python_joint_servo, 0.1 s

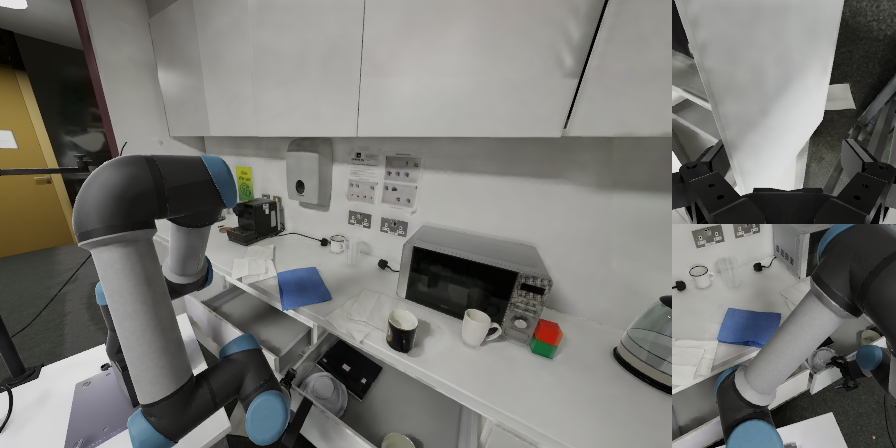R joints -279 -52 118 -122 -66 -24, 402 173 -96, -46 48 -75, 0 -84 -54, 85. Camera 774 -135 585, -51 80 -31, 84 55 3
arm.servo_j([-4.867, -0.901, 2.068, -2.133, -1.160, -0.426])
arm.gripper.move(0.085)

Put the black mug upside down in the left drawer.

arm.servo_j([-4.868, -0.957, 2.065, -2.076, -1.135, -0.466])
